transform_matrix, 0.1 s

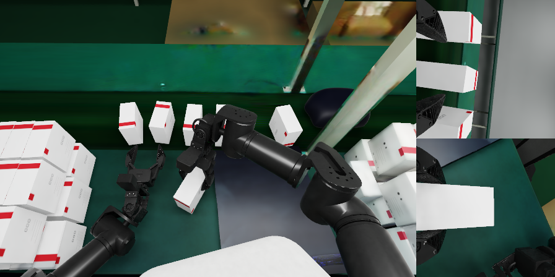R 400 70 96, -38 20 -90, 46 89 0, 63. L 553 250 109, 100 -2 -2, -2 -100 8, 83. Camera 152 17 856, 50 0 -87, 1 -100 0
right matrix: -0.799 0.464 -0.383 0.400 0.418 0.886 0.202 0.070 0.433 0.001 -0.901 0.096; gripper: 0.063
left matrix: 0.026 -0.022 0.999 0.553 0.075 -0.997 -0.024 0.250 0.997 0.076 -0.024 0.109; gripper: 0.083

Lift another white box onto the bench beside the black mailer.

right matrix: -0.806 0.466 -0.365 0.399 0.425 0.885 0.189 0.070 0.411 -0.002 -0.912 0.096; gripper: 0.092
left gripper: 0.084
